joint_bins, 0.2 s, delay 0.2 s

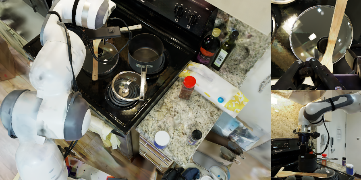R joints 1 17 13 -92 5 108 -24, 618 172 154, -5 13 -99, -60 79 14, 53. Camera 77 -267 1003, 40 19 -89, 40 -92 -1

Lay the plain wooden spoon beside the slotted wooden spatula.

128 128 128 124 129 130 133 153
